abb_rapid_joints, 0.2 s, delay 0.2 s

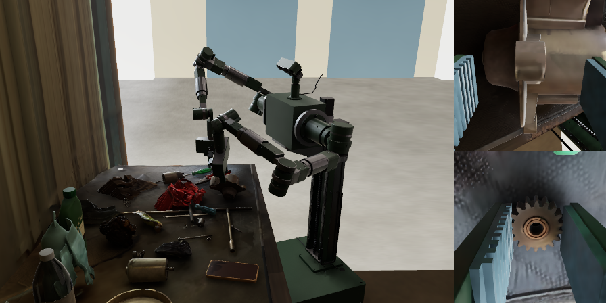R joints 29 83 -39 -104 117 57 17, 339 -200 18, -4 -6 -100, 86 -51 0, 23. L joints -6 61 -12 -98 -118 85 -43, 408 162 128, -23 -39 -89, -45 -77 46, 50. Camera 947 1676 818, -32 -88 -34, -94 34 0
T_ROB_R: MoveAbsJ [28.8,82.6,-38.7,-103.5,117.2,57.0,16.9], vmax, fine, tool0;
T_ROB_R: g_MoveTo 23.0;
T_ROB_L: MoveAbsJ [-6.3,61.1,-11.6,-98.4,-118.0,85.5,-42.6], vmax, fine, tool0;
T_ROB_L: g_MoveTo 49.9;

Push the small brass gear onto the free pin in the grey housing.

T_ROB_R: MoveAbsJ [30.5,81.7,-37.8,-103.9,118.6,58.4,16.1], vmax, fine, tool0;
T_ROB_R: g_MoveTo 0.0;
T_ROB_L: g_MoveTo 50.5;
